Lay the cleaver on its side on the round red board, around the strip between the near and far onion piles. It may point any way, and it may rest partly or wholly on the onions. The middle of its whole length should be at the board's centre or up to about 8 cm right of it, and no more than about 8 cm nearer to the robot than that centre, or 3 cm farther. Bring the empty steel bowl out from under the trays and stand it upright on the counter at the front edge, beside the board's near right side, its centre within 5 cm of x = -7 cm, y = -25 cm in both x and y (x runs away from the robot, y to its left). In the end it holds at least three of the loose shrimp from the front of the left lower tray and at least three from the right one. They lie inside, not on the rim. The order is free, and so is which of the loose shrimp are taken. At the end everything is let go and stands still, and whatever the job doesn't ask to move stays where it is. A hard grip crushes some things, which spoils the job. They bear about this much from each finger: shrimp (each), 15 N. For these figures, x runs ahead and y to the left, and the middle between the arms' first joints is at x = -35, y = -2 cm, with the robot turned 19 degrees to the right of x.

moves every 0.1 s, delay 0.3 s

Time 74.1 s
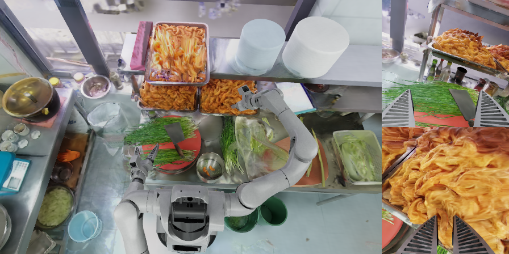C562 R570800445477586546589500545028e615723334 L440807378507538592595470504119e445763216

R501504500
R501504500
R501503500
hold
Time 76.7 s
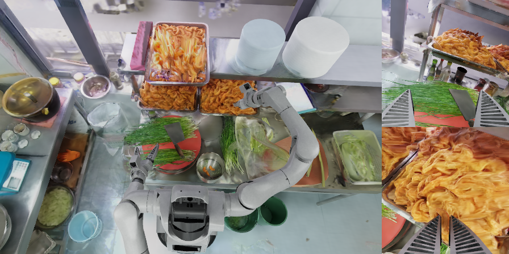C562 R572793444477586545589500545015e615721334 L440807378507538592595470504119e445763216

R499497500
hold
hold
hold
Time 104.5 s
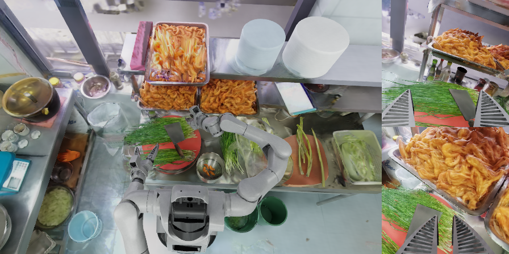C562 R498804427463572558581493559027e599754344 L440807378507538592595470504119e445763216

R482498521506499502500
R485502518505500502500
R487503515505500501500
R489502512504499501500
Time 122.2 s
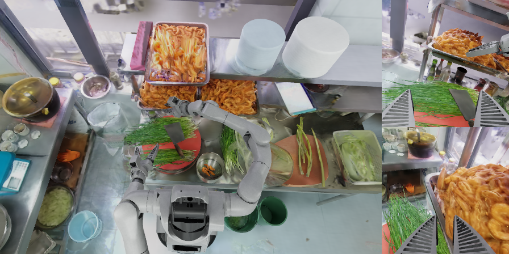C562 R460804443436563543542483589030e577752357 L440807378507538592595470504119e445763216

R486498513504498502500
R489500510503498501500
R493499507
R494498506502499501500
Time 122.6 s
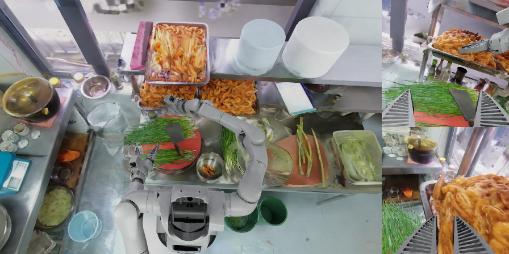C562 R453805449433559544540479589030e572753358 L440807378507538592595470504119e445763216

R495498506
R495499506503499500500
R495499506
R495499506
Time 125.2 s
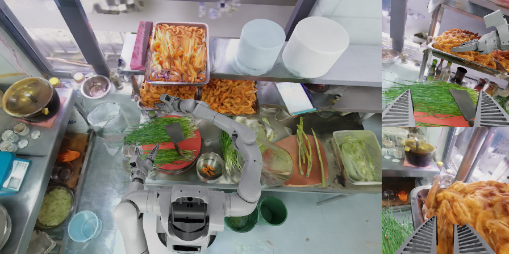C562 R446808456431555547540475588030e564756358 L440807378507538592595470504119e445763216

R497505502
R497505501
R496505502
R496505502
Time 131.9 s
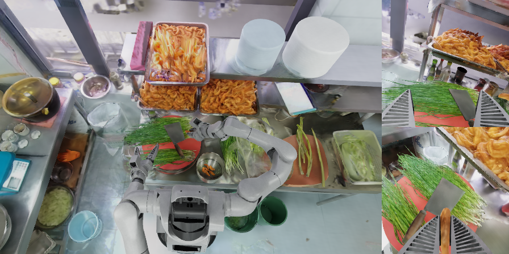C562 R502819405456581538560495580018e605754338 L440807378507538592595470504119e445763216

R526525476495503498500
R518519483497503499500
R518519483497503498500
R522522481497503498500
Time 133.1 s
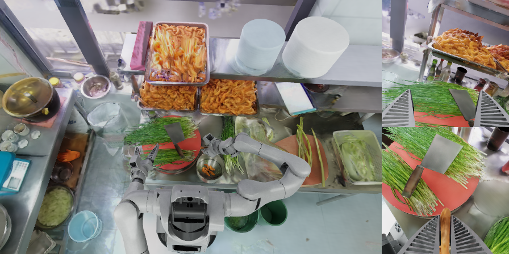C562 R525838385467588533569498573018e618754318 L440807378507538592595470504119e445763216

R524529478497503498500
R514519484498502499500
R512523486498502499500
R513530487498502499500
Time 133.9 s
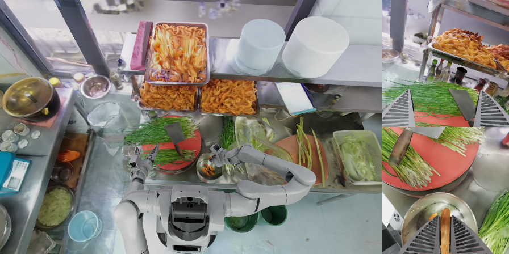C562 R537853375472591531573499568018e622754306 L440807378507538592595470504119e445763216

R500534493e494520493
R500533489
R498528492
R498522495
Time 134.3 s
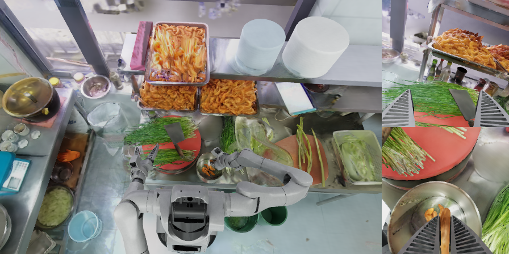C562 R541867374474592530574499567018e621759303 L440807378507538592595470504119e445763216

R498518495
R498512495
R499510496
R499511497
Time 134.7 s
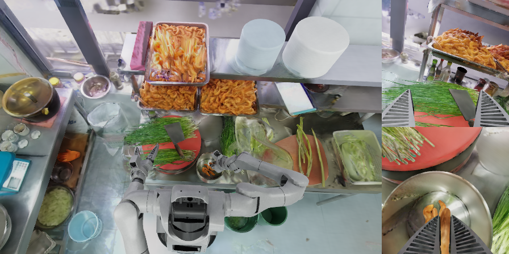C562 R541876373474592529574500567018e619764302 L440807378507538592595470504119e445763216

R499511496
R499510495
R499509495
R499509496
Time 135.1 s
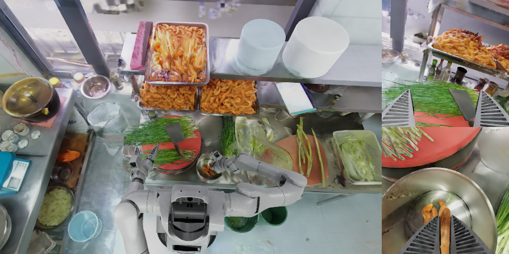C562 R541879373474592529574500567018e619765302 L440807378507538592595470504119e445763216

R499510496e497508496
R499508496e497508496
R500507494499500499514
R500505495499500499514
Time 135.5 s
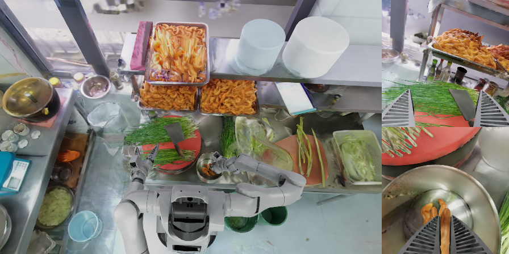C562 R541881373474592529574500567018e618766302 L440807378507538592595470504119e445763216

R500502498500500500509
R500502497
R500502497
hold
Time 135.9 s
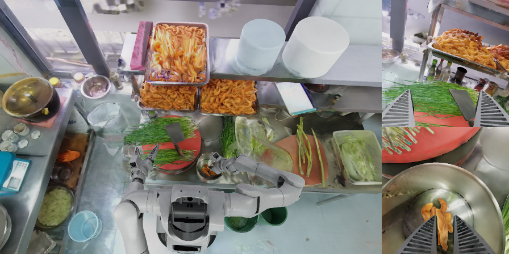C562 R540882372474592529574500567030e617768302 L440807378507538592595470504119e445763216

hold
hold
hold
hold
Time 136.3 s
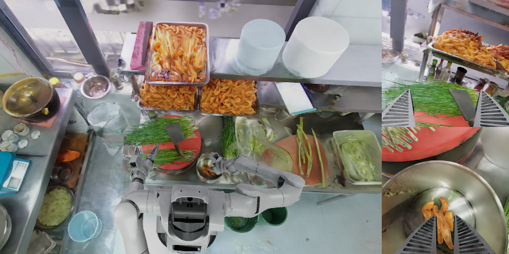C562 R540883372474592529574500567031e617768301 L440807378507538592595470504119e445763216

hold
R499490500
R499480500
R502462502
R504449504
R508443510501500499519
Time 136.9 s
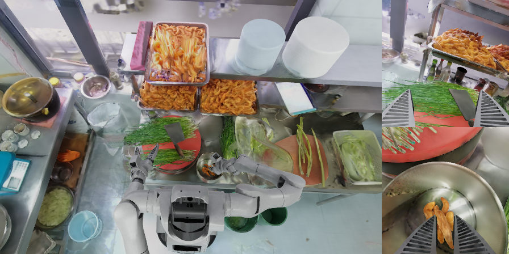C562 R540881371473592529574501567031e618767301 L440807378507538592595470504119e445763216

R510442513501500499519
R513444517501500499531
R515446519501500499523e505482506
R512458516501500499522e503488505
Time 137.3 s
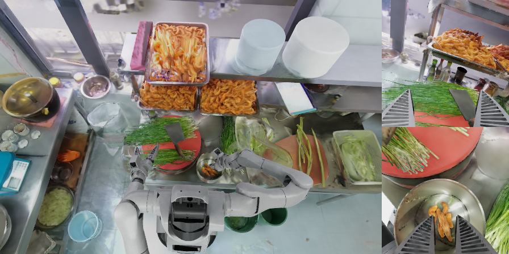C562 R540865371473592528574501567039e621760302 L440807378507538592595470504119e445763216

R508479500498499499512
R504490499498499500506
R502493504
R502498501
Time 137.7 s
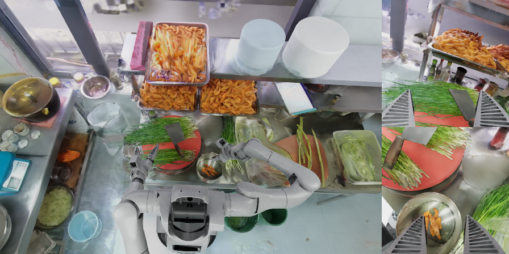C562 R545844378474592530574500567075e624752304 L440807378507538592595470504119e445763216

R502498501
R501498501
R500498501
hold
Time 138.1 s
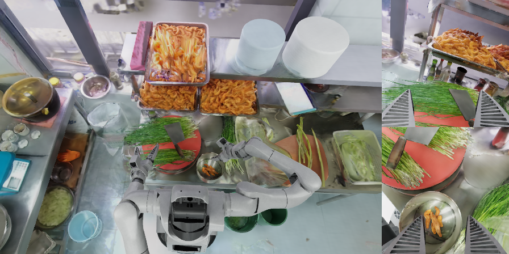C562 R546842378473592529574501567078e624751305 L440807378507538592595470504119e445763216

hold
hold
hold
hold
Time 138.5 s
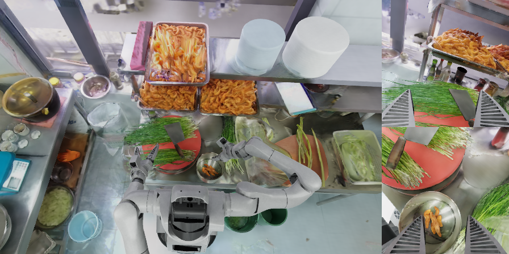C562 R546841378473592529574500567078e624751305 L440807378507538592595470504119e445763216

hold
hold
hold
hold
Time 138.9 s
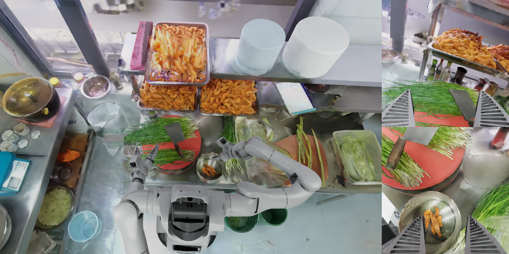C562 R546841378474592529574500567078e624751305 L440807378507538592595470504119e445763216

hold
hold
hold
hold
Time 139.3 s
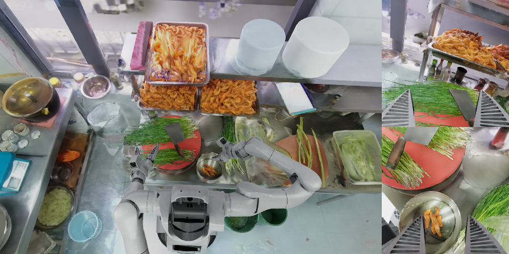C562 R546841378473592529574500567078e624751305 L440807378507538592595470504119e445763216

hold
hold
hold
hold
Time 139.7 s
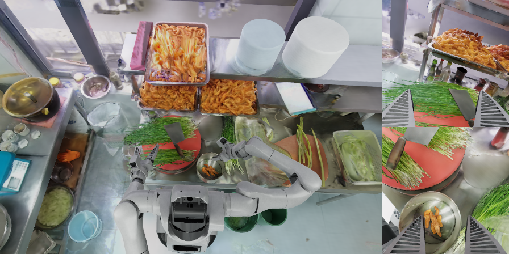C562 R546841378473592529574500567078e624751305 L440807378507538592595470504119e445763216

done
